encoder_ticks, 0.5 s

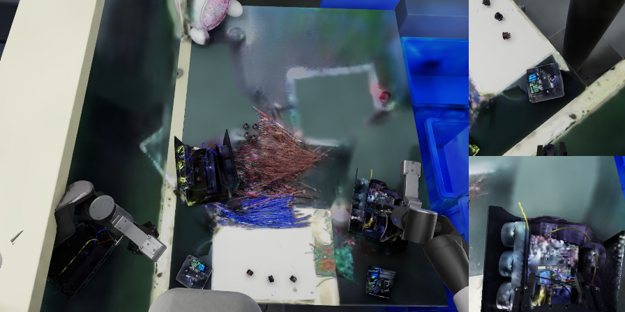R joints 68 90 -93 -102 111 34 -28, 408 -466 106, 42 -8 -90, -19 -98 0, 54. L joints -84 73 107 -114 -14 -2 -65, 275 192 125, -17 -37 -91, -82 56 -7, 22. Camera 77 -15 1195, 40 -1 -92, 2 -100 2
2817,3069,993,892,3310,2440,1733,54,1092,2881,3268,752,1893,2022,1305,22

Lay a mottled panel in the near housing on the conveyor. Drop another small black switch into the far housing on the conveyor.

2823,3226,1014,820,3011,2495,2080,54,1068,3010,3264,758,1927,1914,1261,0
